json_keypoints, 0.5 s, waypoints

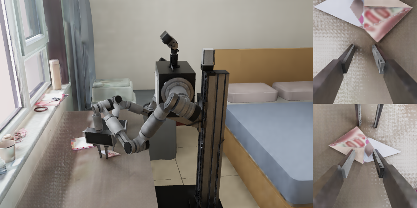R 445 -13 19, 14 63 -76, 98 -21 1, 32. L 469 64 13, -6 -17 -98, -95 31 0, 31. Base. Camera 257 1519 850, -5 -94 -34, -100 5 0
{"right": {"points": [427.7, -88.8, 110.7, 419.8, -7.8, 18.9, 470.3, -18.5, 19.6]}, "left": {"points": [476.5, 84.3, 131.3, 445.2, 71.9, 13.4, 493.3, 56.1, 13.2]}, "base": [0.0, 0.0, 0.000]}

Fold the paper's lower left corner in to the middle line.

{"right": {"points": [427.6, -89.9, 109.5, 418.9, -10.3, 16.4, 469.6, -21.2, 16.8]}, "left": {"points": [487.7, 122.4, 117.5, 443.9, 67.7, 16.9, 492.4, 52.2, 17.1]}, "base": [0.0, 0.0, 0.002]}
